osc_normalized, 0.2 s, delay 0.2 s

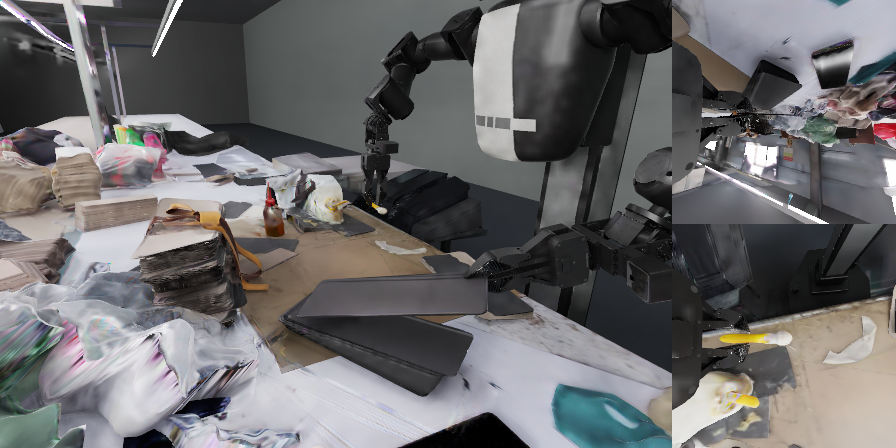R 227 -371 63, 0 0 -100, 100 -4 0, 19. L 359 315 139, 93 -27 -25, 24 -6 97, 2. Camera 724 773 411, -29 -90 -32, -95 31 0

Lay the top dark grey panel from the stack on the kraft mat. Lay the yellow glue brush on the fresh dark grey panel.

[0.000, 0.000, 0.000, 0.000, 0.000, 0.000, 1.00, 0.000, -0.003, 0.000, 0.002, 0.003, -0.005, 1.00]
